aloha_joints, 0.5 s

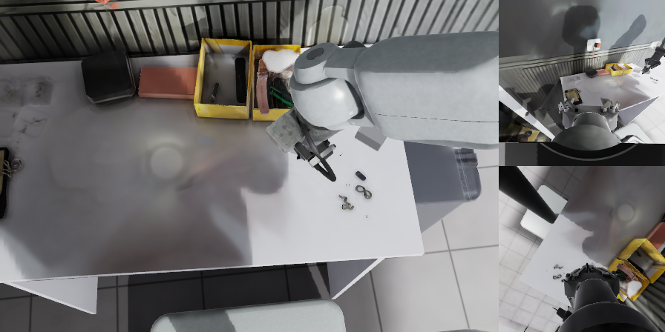R joints 68 68 -118 105 44 -15 -44, 457 -120 65, 11 0 -99, 81 58 9, 7. L joints 133 -48 -112 -122 -52 35 49, 297 449 200, 75 -32 -58, -38 -93 2, 89. Camera 112 4 915, 36 -3 -93, -9 -100 0
[2.330, -0.838, -1.955, -2.138, -0.911, 0.619, 0.856, 1.00, 1.190, 1.187, -2.056, 1.838, 0.762, -0.263, -0.771, 0.07]

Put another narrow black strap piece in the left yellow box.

[2.330, -0.838, -1.955, -2.138, -0.911, 0.619, 0.856, 1.00, 1.177, 1.242, -2.031, 1.776, 0.728, -0.210, -0.792, 0.00]
